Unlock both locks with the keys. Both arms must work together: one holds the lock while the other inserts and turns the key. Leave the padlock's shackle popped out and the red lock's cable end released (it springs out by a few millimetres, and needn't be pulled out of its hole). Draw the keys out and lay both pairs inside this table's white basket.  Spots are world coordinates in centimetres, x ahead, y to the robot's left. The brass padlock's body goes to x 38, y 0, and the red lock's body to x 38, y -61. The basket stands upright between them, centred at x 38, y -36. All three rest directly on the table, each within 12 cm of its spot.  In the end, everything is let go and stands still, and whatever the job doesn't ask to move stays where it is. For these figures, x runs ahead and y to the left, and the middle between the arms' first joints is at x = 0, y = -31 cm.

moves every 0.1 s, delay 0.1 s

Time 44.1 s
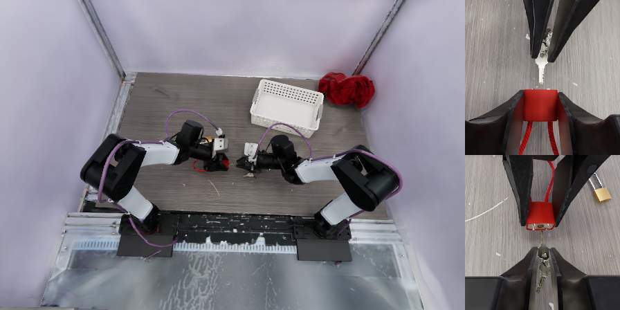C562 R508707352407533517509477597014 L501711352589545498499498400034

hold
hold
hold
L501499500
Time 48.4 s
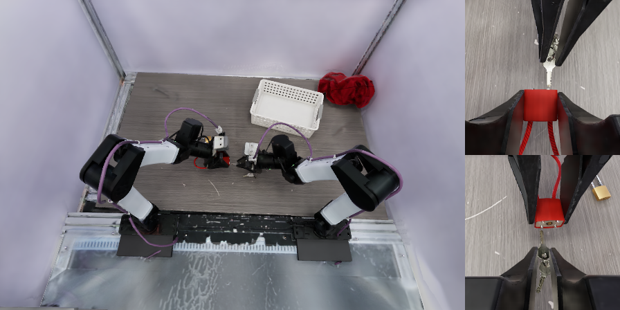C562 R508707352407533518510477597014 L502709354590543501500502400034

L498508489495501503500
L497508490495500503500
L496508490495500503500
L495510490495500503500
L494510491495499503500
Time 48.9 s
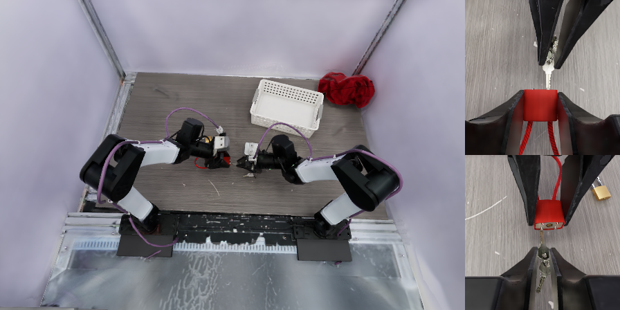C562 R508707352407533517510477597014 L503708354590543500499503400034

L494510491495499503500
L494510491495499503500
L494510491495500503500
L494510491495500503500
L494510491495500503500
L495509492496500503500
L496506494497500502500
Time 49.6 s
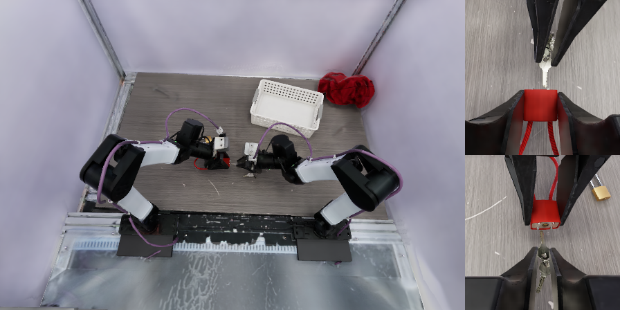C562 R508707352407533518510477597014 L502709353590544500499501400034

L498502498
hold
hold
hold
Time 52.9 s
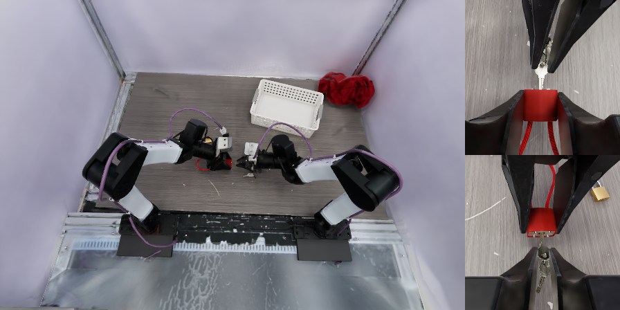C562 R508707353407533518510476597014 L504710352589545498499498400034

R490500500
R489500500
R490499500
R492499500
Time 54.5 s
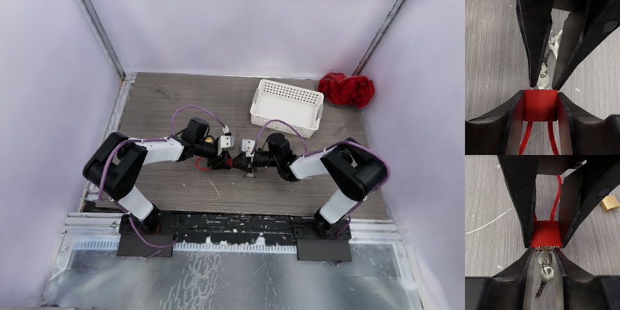C562 R504708353405529511508487599021 L505710353586551498500496400034

R500493499483490516500 L498501497494500515500
R498488498490492513500 L495506496495500513500
R499487497495494510500 L494508495495500510500
R499486498500496506500 L493508494496500507500
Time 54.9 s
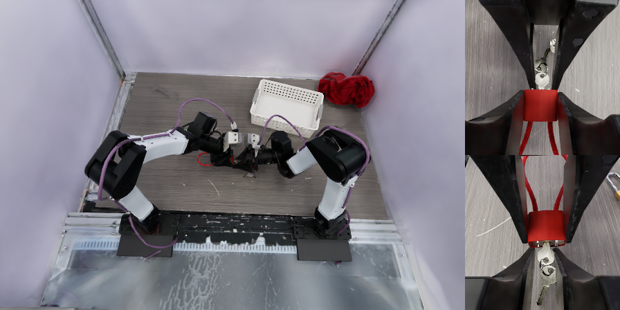C562 R504711354402520502503505600021 L506707354581558497500495400034

R500488500502497505500 L494508495497500505500
R501490501503498504500 L495506497498500504500
R501490502504498504500 L496506497499500504500
R500491502504499503500 L497505498499500503500
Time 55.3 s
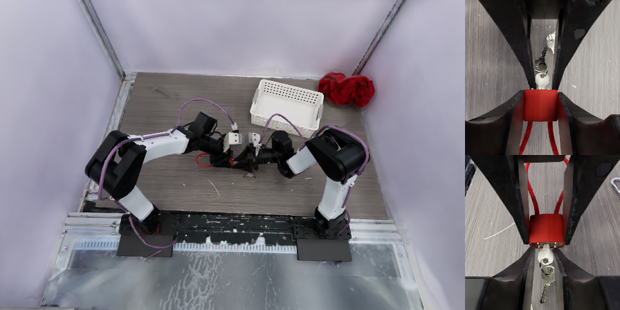C562 R504709353401517499500507600021 L505708353579561496500493400034

R501495502503500502500 L499503499
R501499502
R502501502 L502498499
R502502502 L502497500
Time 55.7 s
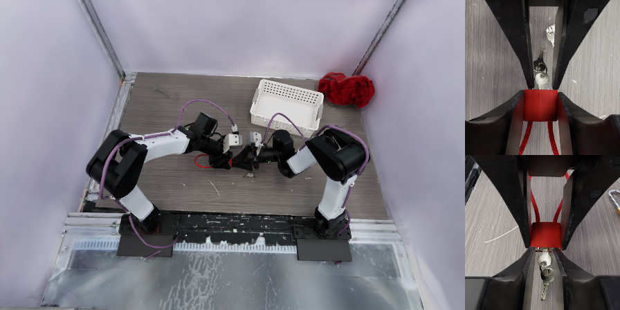C562 R504707353401513497498503600021 L504710353577564496501492400034

R502503501 L502497499
R501503500 L502497500
R501503500 L502497499
R501503500 L501498500
R501503500 L501498499
R501503500
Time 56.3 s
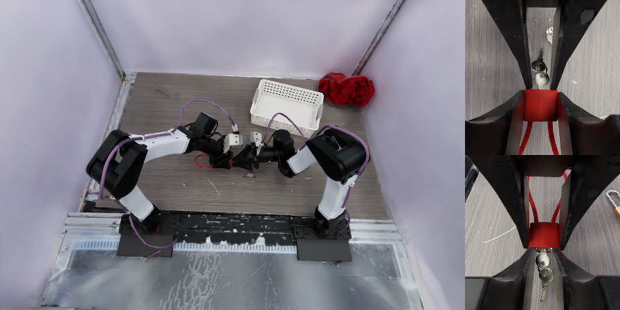C562 R504707354401513498499503600021 L504710353577564496501492400034

R501503499
R501503498
R501502498
R501502498
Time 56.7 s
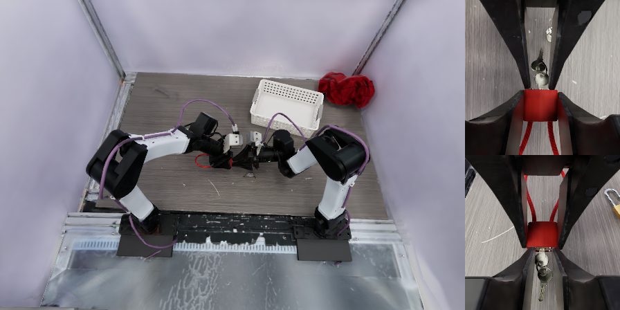C562 R504707354401514499500503600021 L504710353577564496501492400034

hold
hold
hold
hold
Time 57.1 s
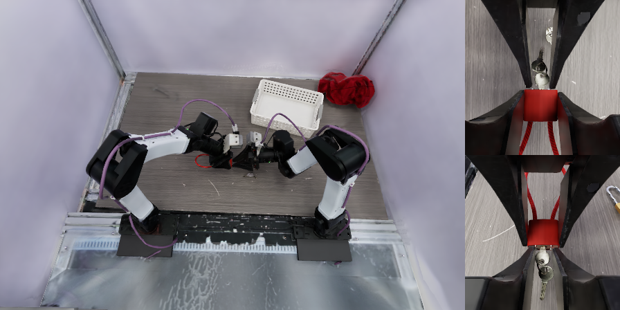C562 R504708354401514499500504600021 L504710353577563495501492400034

hold
R501499499
R503499498
R502499498
R502498499
R501497501500500500494
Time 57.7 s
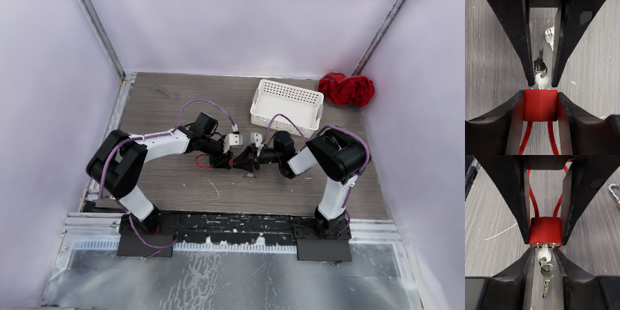C562 R505708353401515499500505600021 L504710352577563495500492400034

R501498501500500500494
R500498501501500500489
R500498500501499500491
R500499500501499500492
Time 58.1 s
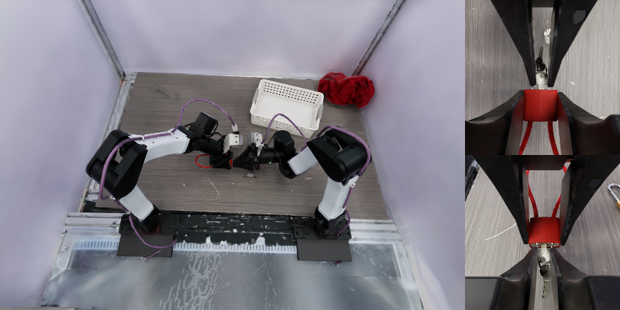C562 R505708353401515499500505600015 L505709352578563495500492400034

R500499501501500500495
R500499501500500501495
R498499500500500501504
R497499500
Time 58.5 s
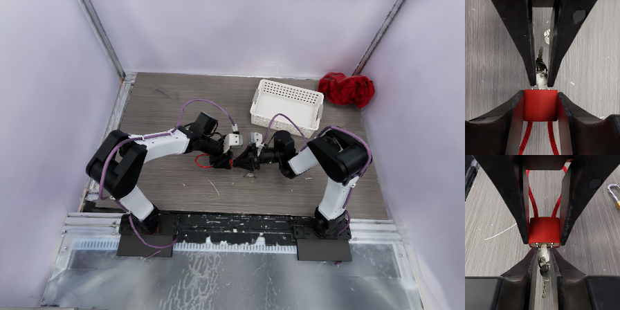C562 R505708353401515499500505600014 L505709352578563495500492400034

R497499502492498500500 L499501501504500501500
R497499503485497500500 L499501501507501501500
R497499504477495500500 L499501501511501501500
R497501504473495500500 L499503500512502501500
R497503503470494499500 L499505499513502502500
R497504502469495498500 L500505498512503502500
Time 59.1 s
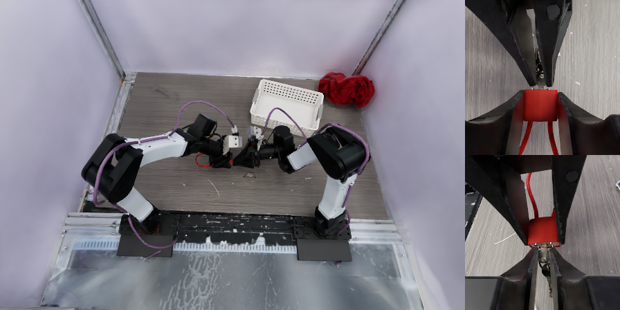C562 R505707354401513493496522598014 L504708353578562500500501400034

R498504503469495498500 L500505498513503502500
R498504504469495498500 L500504499513503501500
R498504504469495498500 L500504499513503501500
R498504505469496499500 L501504499513503501500
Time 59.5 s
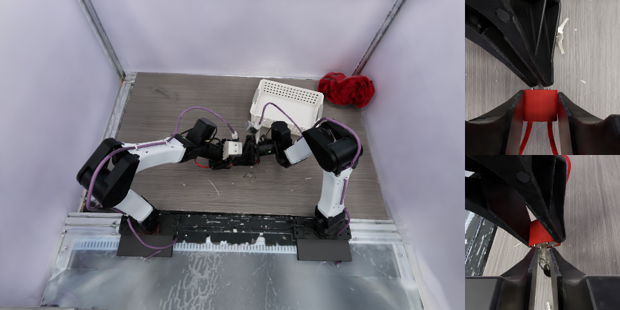C562 R504708354402511484491548587014 L504709352578563506498512401034

R498502504486499499500 L501502500507502501500
R499500503503502500500 L501502501500501501500
R499498503518505501500 L501500502494500500500
R499499502525507501500 L501500502491499500500
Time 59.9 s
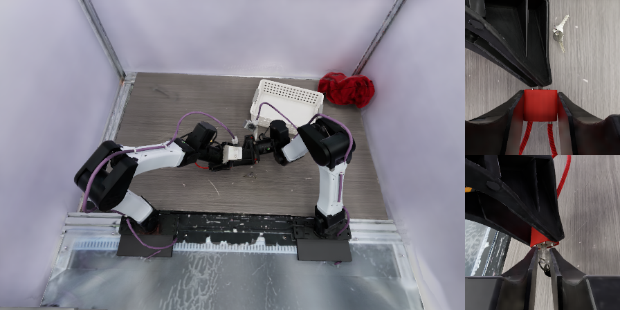C562 R504708354402508480489561579014 L504710352578562509496518402034

R498499501529507501500 L502501500487499500500
R498502502529507501500 L501504500484498501500
R497504500529507500500 L500507498482498501500
R496505498530506500500 L499507497482498501500
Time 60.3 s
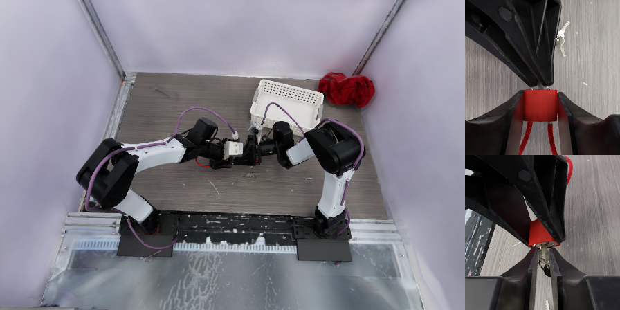C562 R505706354401511487493541591014 L505708353578562506497514401034

R496504498531506500500 L499506497482498501500
R496502499532506501500 L499504499482498501500
R498502501523505501500 L499504500486498501500
R500502502515504500500 L499503500490498500500
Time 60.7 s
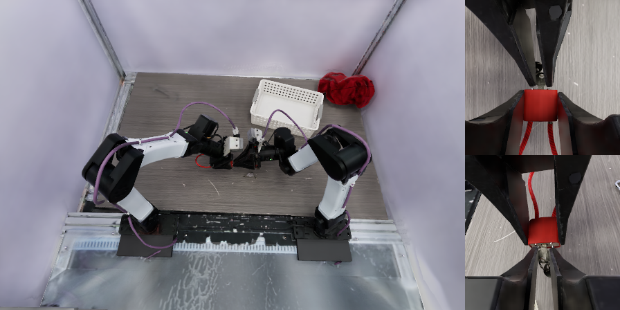C562 R505707353401514496498513599014 L505709352578563498498499400034

R502502502508502500500 L499503500493499500500
R504503501505502500500 L499503500494499500500
R507503502503502500500 L499503500495499501500
R508504501 L499504500495499501500
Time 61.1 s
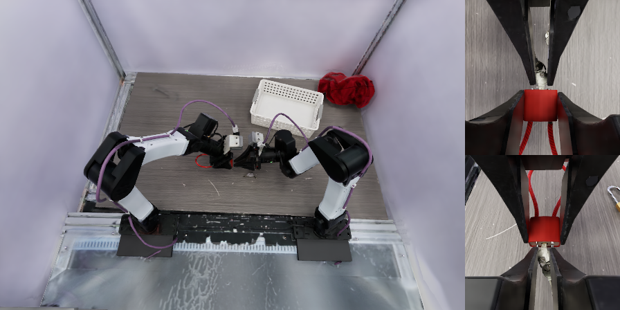C562 R506707353401514498499504600014 L505709352578562497499495400034

R511504501 L499503500496499501500
R511504501 L499503499497500501500
R508503499 L499502498
R507502498 L500502497
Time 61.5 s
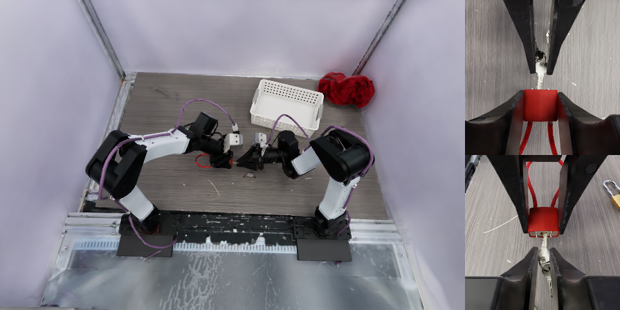C562 R509708354401515501501503600014 L505709353578563496500493400034

R507501497 L500502498
R509501497 L499503498
R508501497 L499502498
R505500497
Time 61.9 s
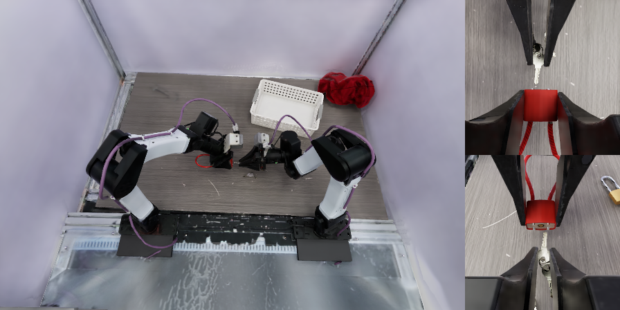C562 R510709354401515501502503600014 L505709352578563495500492400034

R502500496
R501500496
R501500496
R501501497
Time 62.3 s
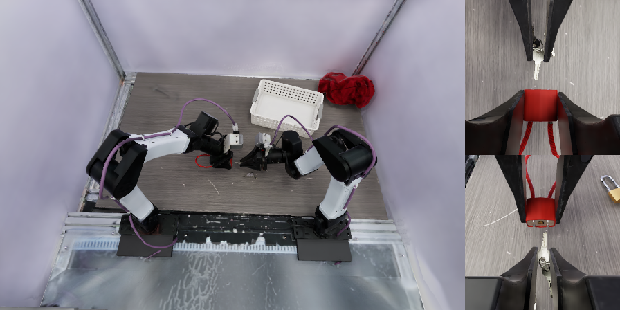C562 R512708354401515501501502600014 L505709352578563495500491400034

R501501497
hold
hold
hold
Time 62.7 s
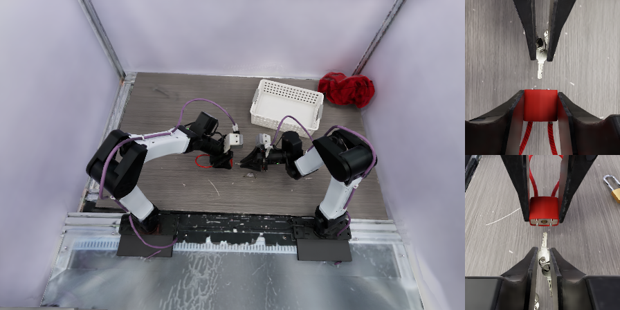C562 R512709353401515500500503600014 L505709352578563495500491400034

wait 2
R515499503500505499500 L513501505500496499500
R529498506500510498500 L527502510501493498500
R539497508501514497500 L537502516501490498500
R542496509501515496500 L545500522503488497500
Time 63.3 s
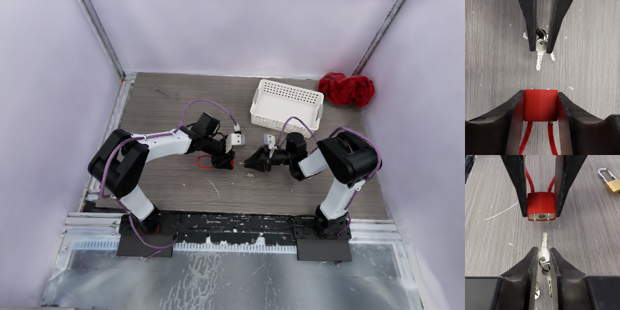C562 R517708354401515506506503600014 L508710352578563495502490401034

R542500507499515495500 L548494530505485496500
R542504506497515495500 L549489535507484495500
R543507505495515495500 L550488536507483494500
R544508504494515495500 L550489535507483494500
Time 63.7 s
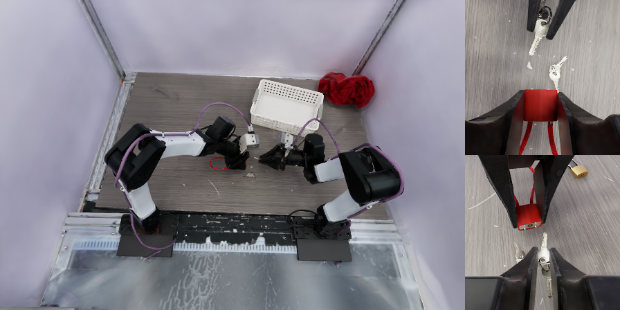C562 R531705357404517523524498597014 L520713354578563501510489401034

R542508502494514495500 L548490533507483494500
R542507501494514495500 L549489533507483494500
R541508499493513496500 L550488534507482494500
R540510498492513497500 L549487534507483494500
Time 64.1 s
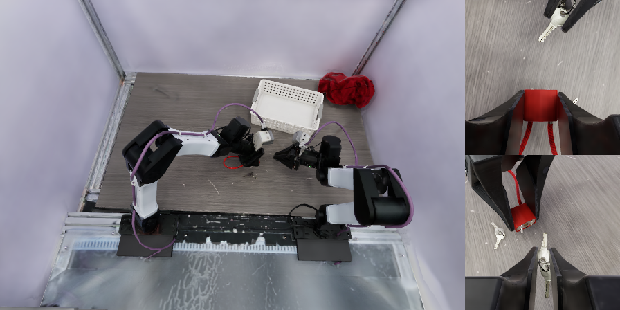C562 R544704360410520539539496592014 L531714359578562509519491402034

R540510497491513497500 L549487534507482494500
R540509498491513498500 L548487532507482494500
R538506499492512498500 L547487532507483493500
R539502502493512498500 L547488531507483493500
